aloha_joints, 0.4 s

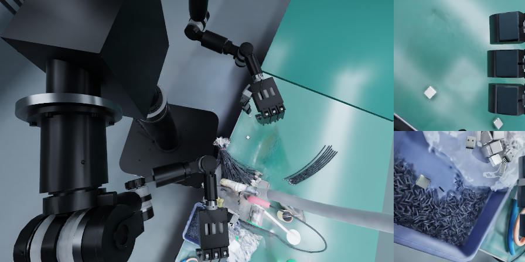R joints 100 -91 -97 -60 92 -102 -83, 363 -445 66, -10 4 -99, 40 92 0, 84, tips -113 -52 139, -136 -145 137, -112 -166 137, -87 -185 129. L joints -82 -77 -96 92 -87 -46 -84, 453 88 103, 0 12 -99, 92 -38 -5, 31, tips -112 68 129, -100 102 127, -78 123 128, -54 140 120. Torso joints 42. Base. Camera 253 -315 920, -6 31 -95, 98 19 0
[-1.424, -1.346, -1.679, 1.606, -1.527, -0.805, -1.458, 0.27, -0.112, 0.068, 0.129, -0.100, 0.102, 0.127, -0.078, 0.123, 0.128, -0.054, 0.140, 0.120, 1.751, -1.589, -1.696, -1.045, 1.609, -1.782, -1.457, 0.74, -0.113, -0.052, 0.139, -0.136, -0.145, 0.137, -0.112, -0.166, 0.137, -0.087, -0.185, 0.129, 0.042, 0.000, 0.000, 0.000]

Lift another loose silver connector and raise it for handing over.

[-1.424, -1.346, -1.679, 1.606, -1.527, -0.805, -1.458, 0.27, -0.112, 0.068, 0.129, -0.100, 0.102, 0.127, -0.078, 0.122, 0.128, -0.054, 0.140, 0.120, 1.775, -1.587, -1.694, -1.063, 1.600, -1.778, -1.488, 0.87, -0.113, -0.046, 0.142, -0.148, -0.158, 0.135, -0.123, -0.180, 0.134, -0.098, -0.199, 0.127, 0.042, 0.000, 0.000, 0.000]
